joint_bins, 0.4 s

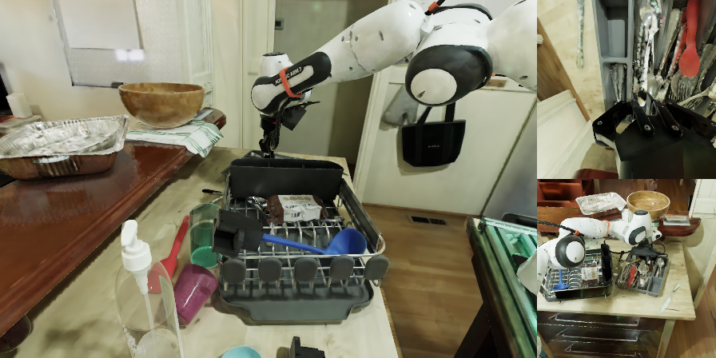R joints 4 62 -33 -63 25 125 -28, 761 -248 79, 7 -17 -98, -4 98 -17, 22. Camera 382 615 452, 36 -82 -45, -91 -42 4

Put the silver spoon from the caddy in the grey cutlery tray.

127 131 129 131 128 127 129 114
